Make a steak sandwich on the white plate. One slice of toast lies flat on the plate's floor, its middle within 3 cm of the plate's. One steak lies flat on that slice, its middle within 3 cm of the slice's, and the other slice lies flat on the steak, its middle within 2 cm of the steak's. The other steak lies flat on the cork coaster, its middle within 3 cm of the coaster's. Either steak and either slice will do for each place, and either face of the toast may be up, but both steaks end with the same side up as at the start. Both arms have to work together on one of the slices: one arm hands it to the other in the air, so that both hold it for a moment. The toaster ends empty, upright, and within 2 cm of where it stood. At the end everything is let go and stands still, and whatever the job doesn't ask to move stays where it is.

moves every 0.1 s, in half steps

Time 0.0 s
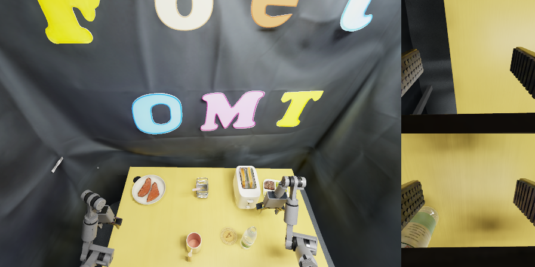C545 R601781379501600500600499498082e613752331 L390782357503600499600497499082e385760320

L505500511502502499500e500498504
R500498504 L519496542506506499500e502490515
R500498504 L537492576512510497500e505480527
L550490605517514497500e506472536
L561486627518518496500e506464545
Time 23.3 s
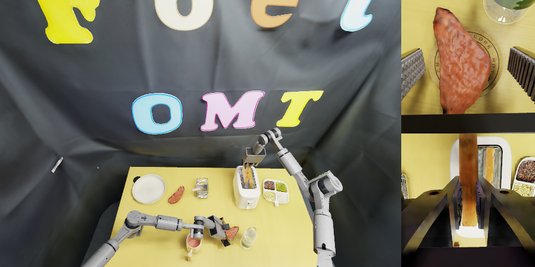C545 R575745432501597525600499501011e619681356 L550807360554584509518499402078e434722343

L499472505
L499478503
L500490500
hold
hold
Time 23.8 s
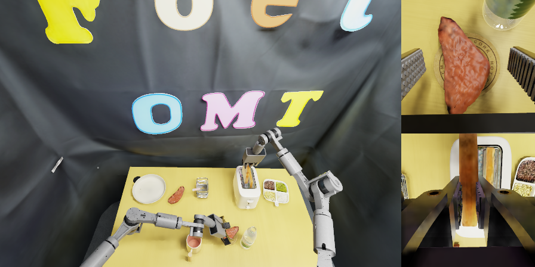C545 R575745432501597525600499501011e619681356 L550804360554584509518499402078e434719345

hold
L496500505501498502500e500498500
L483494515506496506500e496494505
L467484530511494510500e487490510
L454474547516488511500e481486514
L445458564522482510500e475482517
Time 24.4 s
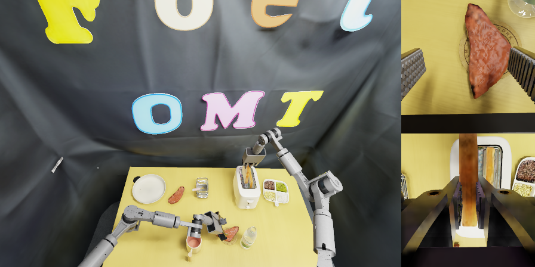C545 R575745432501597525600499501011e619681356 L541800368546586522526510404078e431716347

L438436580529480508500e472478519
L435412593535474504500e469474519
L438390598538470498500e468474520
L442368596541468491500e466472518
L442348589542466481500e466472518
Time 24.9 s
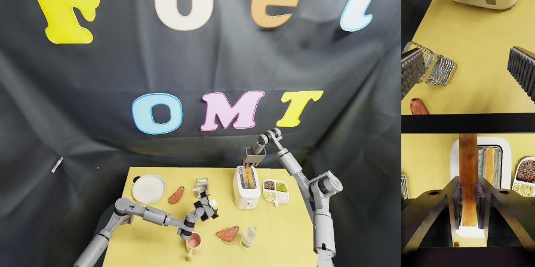C545 R575745432501597525600499501011e619681356 L523771394535570562552541425078e423710352

L445338575543470474500e464472517
L446338561539472472500e466474514
L451350542533476470500e473478509
L457372526529482471500e477482509
L467404515520486476500e483486506
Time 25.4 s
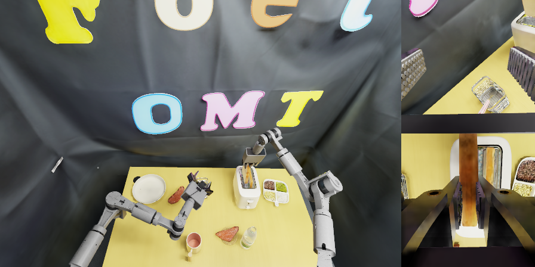C545 R575745432501597525600499501011e619681356 L510731407531537588579542455078e415704355

L481444507511492487500e492492502
L494482501e496498500
hold
hold
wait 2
R473494498500504507500e489496502
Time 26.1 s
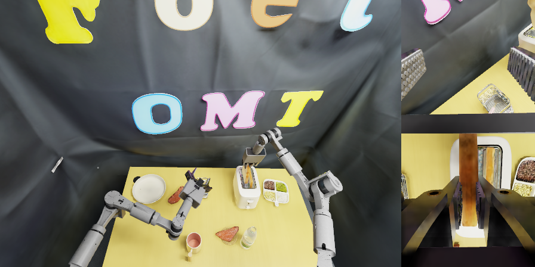C545 R574745432500597525600500500011e617681356 L509727407530533590581541458078e414703355

R406478492492518526500e460484508
R334456481484532543500e421468513
R291432473477538551500e400458512
R288418463473538552500e394454503
R323420463476532541500e409458497
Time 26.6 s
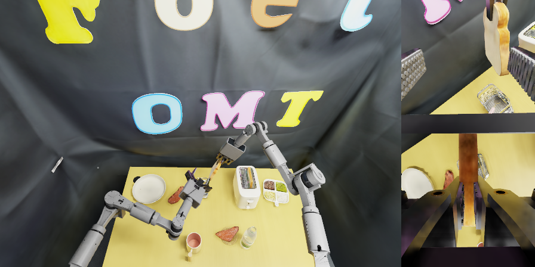C545 R527729425465593512586537465010e599673358 L509727407530533590581541458078e414703355

R392446477484520524500e440472494
R457478491494506509500e475488497
R495498499
hold
hold
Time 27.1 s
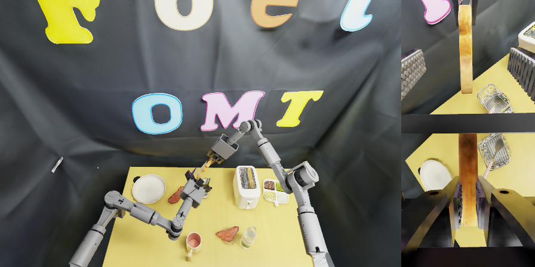C545 R518725423459591510581541458011e592669358 L509727407530533590581541458078e414703355

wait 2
L503508517e497502499
L507522547e493506500
L506526552e495508499
L499514526e497504499
L499504505
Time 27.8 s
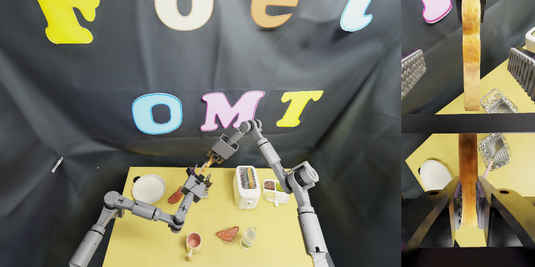C545 R518725423459591510581541458011e592669358 L509730416530532590581541458078e413704355

hold
hold
hold
L500500500500500500460
L500500500500500500460
L500500500500500500460
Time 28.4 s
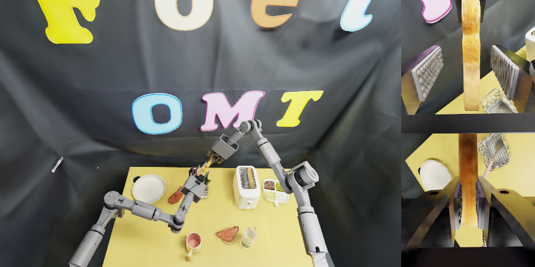C545 R518725423459591510581541458011e592669358 L509730416530532590581541458040e413704355

L502500499500500500460
L500500500500500500478
L500500500500500500492
hold
hold
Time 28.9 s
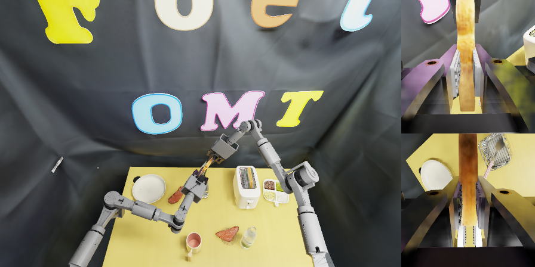C545 R518724423459591510581541458011e592669358 L510730415531532590581541458011e413704355

hold
L500500500500500500504
hold
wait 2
R500500500500500500540
R500500500500500500540
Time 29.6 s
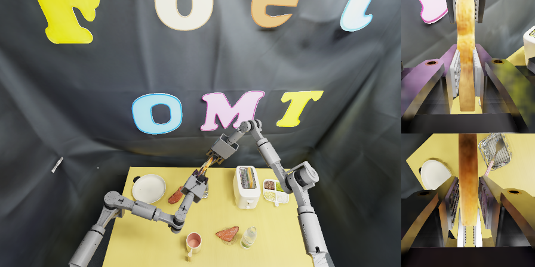C545 R518724423459591510581541458030e592669358 L510730415531532590581540458011e413704355

R500498500500500500540
R500500500500500500540
R500500500500500500529
R500500500500500500518
R500500500500500500506
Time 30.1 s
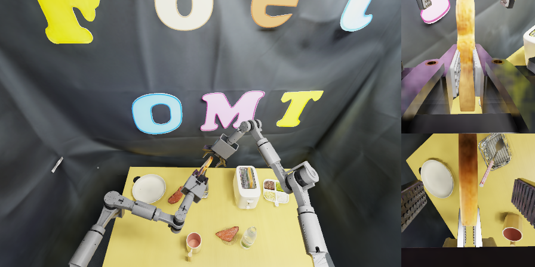C545 R518724423459591510581541458080e592669358 L510730415531532590581540458011e413704355

hold
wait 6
L489504509502502503500e489500502
L460518531508504514500e461504505
L420542558515506528500e426508505
L381570574519508542500e393510502
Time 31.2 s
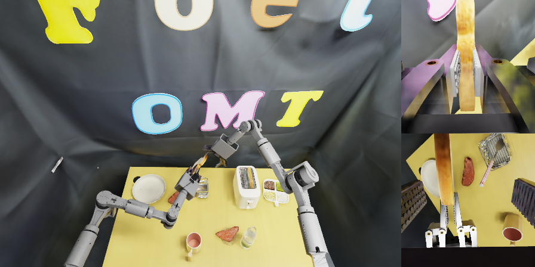C545 R518724423459591510581541458080e592669358 L498736424529529591572556459011e401705355

L348600574519512554500e372510494
L318628559513516564500e355508481
L295650536508516570500e352504468
L285662509503518571500e359500457
L289662481496520566500e371494450
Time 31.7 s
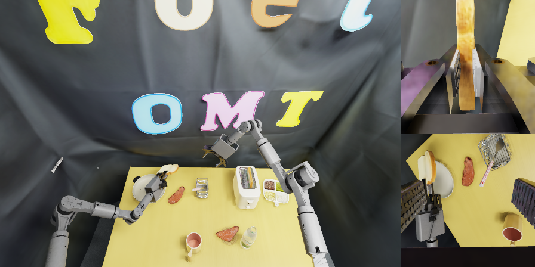C545 R518724423459591510581541458080e592669358 L449773433526538589516589457011e366706349

L306644461489516556500e392490449
L343610457489512544500e420490457
L404564469492506526500e454494474
L465522489498502508500e484498489
L495502499
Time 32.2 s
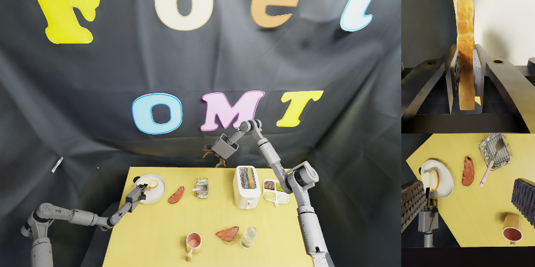C545 R518724423459591510581541458080e592669358 L422793425522550584487586451011e350704341

hold
hold
hold
L500512500
L500522500
L499526498
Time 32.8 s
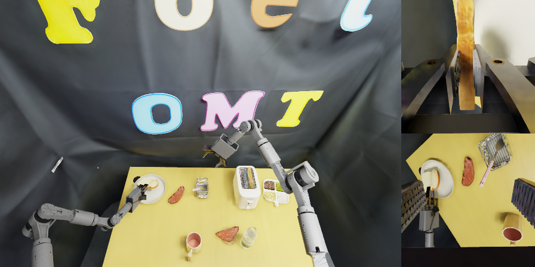C545 R518724423459591510581541458080e592669358 L422795426522550584488587452011e350706341

L500524500
L502524499
L502526499
L499522498
L499518498
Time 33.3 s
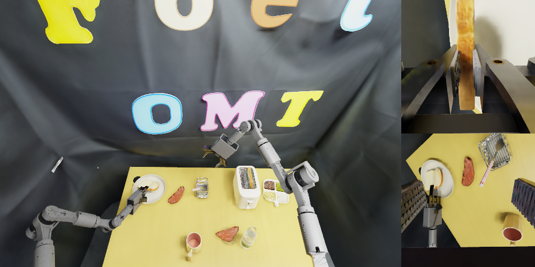C545 R518724423459591510581541458080e592669358 L422801426522550584488587452011e352710341

L500508500498500501520
L500502500498500501520
L500500500500498500516
hold
hold
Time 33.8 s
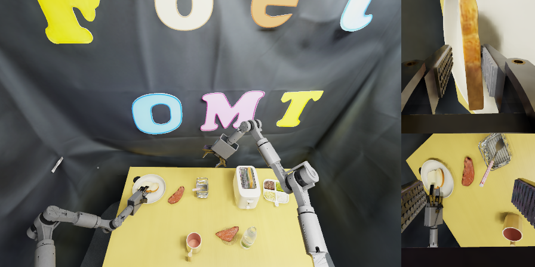C545 R518724423459591510581541458080e592669358 L422803425521551583488586450029e353710341

hold
hold
L500506500486500504506
L501512502471500506506
L501504506469500507510
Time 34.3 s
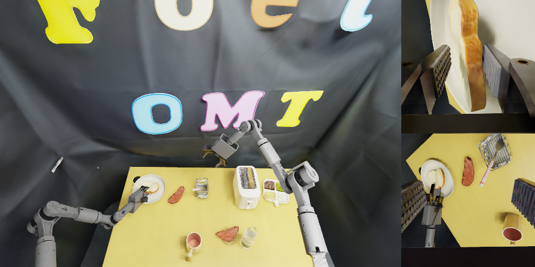C545 R518724423459591510581541458080e592669358 L422805425519563575485577438034e355703344

L501502506470500509507
L502502508470500509510
L502504508470500509507
L501498502480500505507
L499494494490502503500
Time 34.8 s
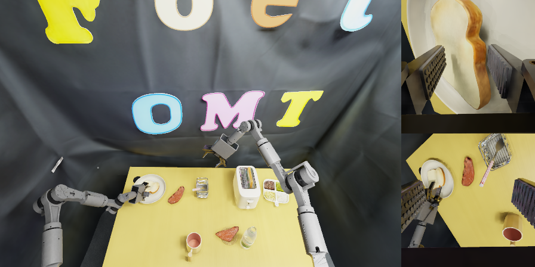C545 R518724423459591510581541458080e592669358 L422807425515581557481559421044e366686352

L497498483
L496500482
L495498480
L492496479
L496488486
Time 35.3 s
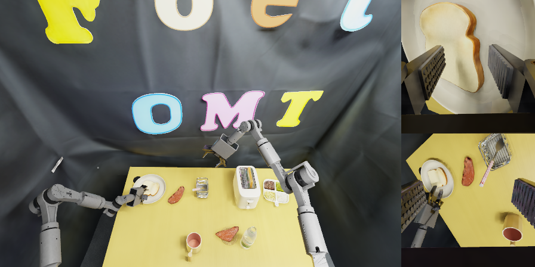C545 R518724423459591510581541458080e592669358 L421807419515582555479557420044e364684351

L498480492
L499476494500500500526
L499476494500500500526
L499476494500500500528
L498474492500500500514
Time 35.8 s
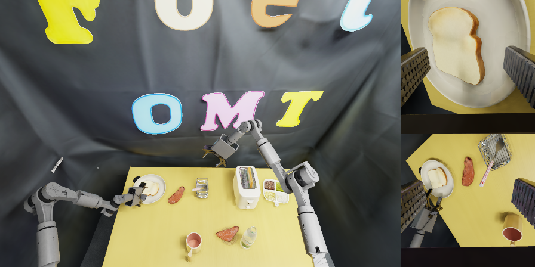C545 R518724423459591510581541458080e592669358 L421800417516582555480557420074e362679350

L498472492500500500508
L498478497
L500490500
hold
hold
